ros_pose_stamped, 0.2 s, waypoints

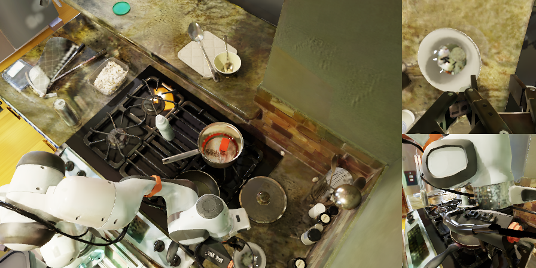R 328 -447 132, 2 -25 -97, -13 96 -25, 45. Camera 153 -486 1297, 34 30 -89, 64 -77 -1
pose: {position: {x: 0.3281, y: -0.4472, z: 0.1318}, orientation: {x: -0.066, y: 0.989, z: -0.128, w: 0.004}}
gripper: {position: 0.0446}

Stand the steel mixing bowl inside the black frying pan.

pose: {position: {x: 0.3293, y: -0.4609, z: 0.0970}, orientation: {x: -0.067, y: 0.989, z: -0.129, w: 0.006}}
gripper: {position: 0.0448}
